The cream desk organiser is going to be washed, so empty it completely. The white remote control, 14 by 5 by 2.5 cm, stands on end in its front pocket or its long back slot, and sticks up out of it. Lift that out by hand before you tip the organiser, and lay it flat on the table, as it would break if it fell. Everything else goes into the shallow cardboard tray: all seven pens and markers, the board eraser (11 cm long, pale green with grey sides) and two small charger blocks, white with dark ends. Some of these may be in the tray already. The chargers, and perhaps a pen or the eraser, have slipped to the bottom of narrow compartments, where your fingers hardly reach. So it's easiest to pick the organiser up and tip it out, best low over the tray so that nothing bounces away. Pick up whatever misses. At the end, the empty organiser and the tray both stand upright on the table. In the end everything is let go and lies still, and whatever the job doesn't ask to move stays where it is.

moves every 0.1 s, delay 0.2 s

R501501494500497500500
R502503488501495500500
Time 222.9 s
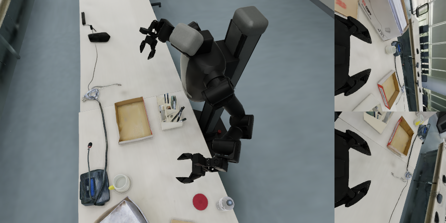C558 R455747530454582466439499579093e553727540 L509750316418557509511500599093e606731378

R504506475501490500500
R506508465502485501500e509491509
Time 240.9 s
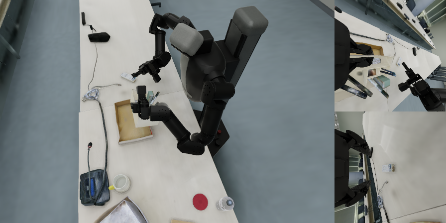C558 R434769516434562542446500416092e495689557 L444741419461566564592530526003e539728346

L458498504498497507498
L472499503499498505498
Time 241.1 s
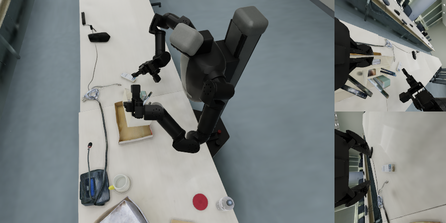C558 R434769516434562542446500416092e495689557 L433740419455564562589536528003e534727349

L481499501499499503498
L490500500
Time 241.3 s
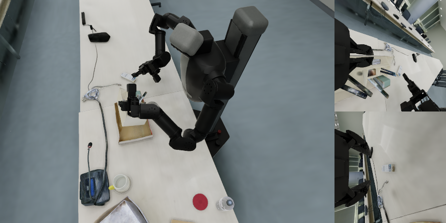C558 R434769516434562542446500416092e495689557 L426740420451562561587540529003e530727351

L494498499
L497499499
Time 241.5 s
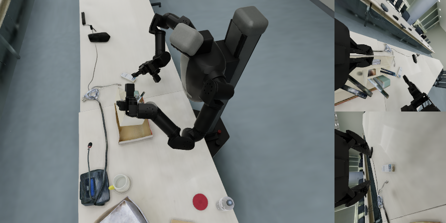C558 R434769516434562542446500416092e495689557 L423740421451562561587541529003e529727352

L497499498
L498499498
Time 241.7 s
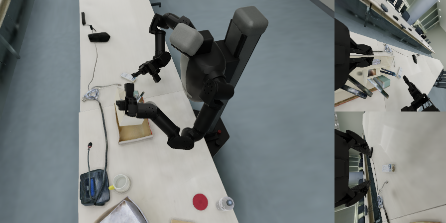C558 R434769516434562542446500416092e495689557 L423740421451562561587541529003e528727352

L498499498
L498499499
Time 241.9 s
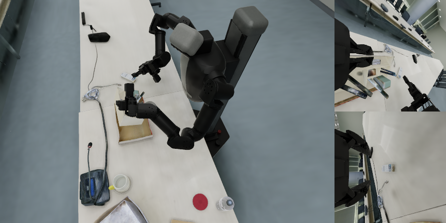C558 R434769516434562542446500416092e495689557 L422740421451562561587541529003e528727352

hold
hold
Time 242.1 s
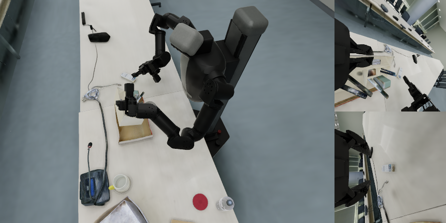C558 R434769516434562542446500416092e495689557 L422740421450562561586541529003e528727352

hold
hold
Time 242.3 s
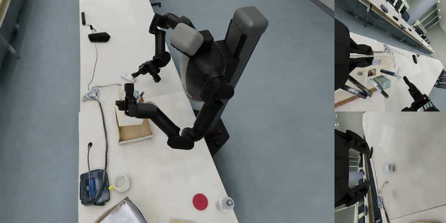C558 R434769516434562542446500416092e495689557 L422739420450562560586542529003e528727352

L499498501498500504498
L498497502497500507498
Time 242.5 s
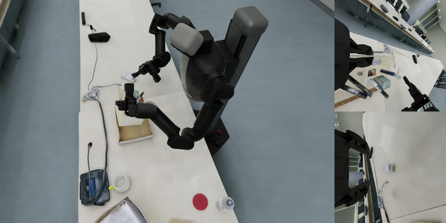C558 R434769516434562542446500416092e495689557 L422739420450562560586542529003e528727352

L498495505493500513498
L497493506490499518498
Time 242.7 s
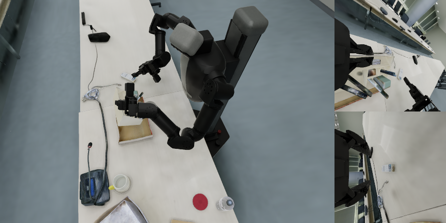C558 R434769516434562542446500416092e495689557 L421738420447561559584546528003e529727352

L498492510487499522498
L498494513485498524498
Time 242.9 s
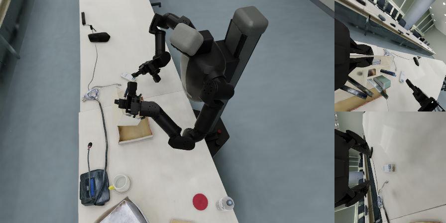C558 R434769516434562542446500416092e495689557 L419737421439558555578557526003e531728352

L500497516485497522498
L501500517485496519498
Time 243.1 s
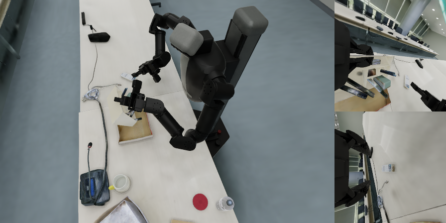C558 R434769516434562542446500416092e495689557 L418734422428551547565573521003e533729351

L502502517484496517498
L504502518484497517498
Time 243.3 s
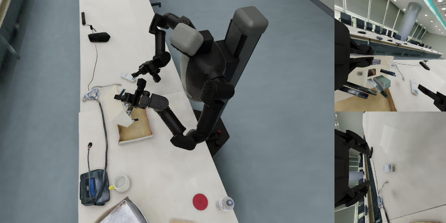C558 R434769516434562542446500416092e495689557 L417733424419543539552584514003e535730352

L508505517483501515498
L511507514482503512498
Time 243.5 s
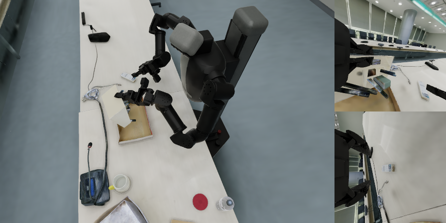C558 R434769516434562542446500416092e495689557 L417732427412536532539592505003e535731354

L514509511480506510498
L517508510479508509498
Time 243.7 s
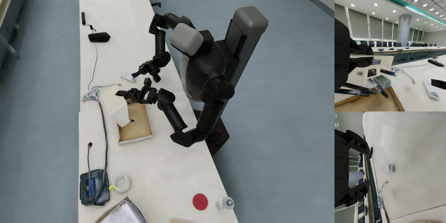C558 R434769516434562542446500416092e495689557 L418733430409530529529595493003e535732355

L518509508479509509498
L519509507479509509498
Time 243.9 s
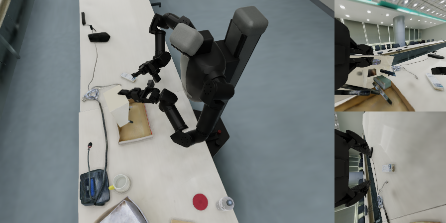C558 R434769516434562542446500416092e495689557 L421734433408528529521595477003e536731353

L519509505480508510498
L519510503480507511498
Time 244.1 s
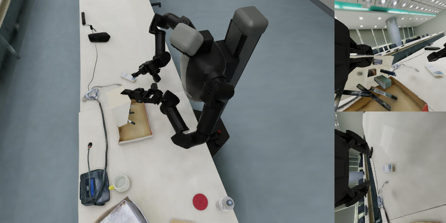C558 R434769516434562542446500416092e495689557 L425736434409526531513591461003e536729349

L520513500481507512498
L521516497482507513498
